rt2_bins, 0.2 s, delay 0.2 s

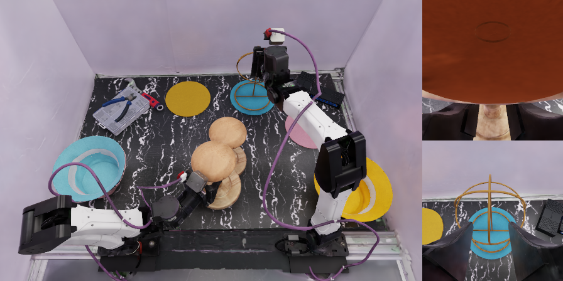R 554 -153 273, 97 0 -26, 0 -100 0, 50. L 168 19 183, 76 -65 3, -65 -76 3, 31. Camera -156 16 958, 50 2 -86, 0 -100 -2

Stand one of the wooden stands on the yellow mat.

0 128 128 128 128 128 128 106 140 140 129 128 128 136 255
